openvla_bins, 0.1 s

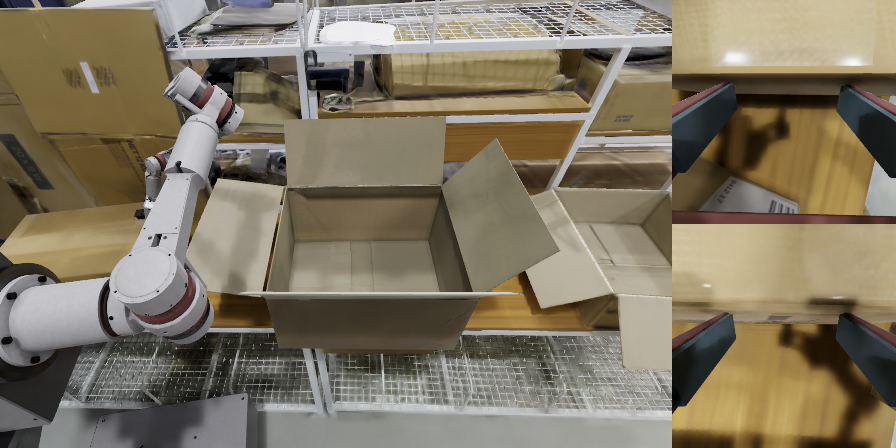R -600 42 1154, -34 63 70, -13 -77 63, 74. L -1082 95 1122, 38 56 74, 13 75 -64, 73. Base. Head 18 45. Camera 981, -3 -71 -70

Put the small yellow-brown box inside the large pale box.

128 126 124 128 128 128 238 128 125 124 128 128 128 238 128 128 128 128 128
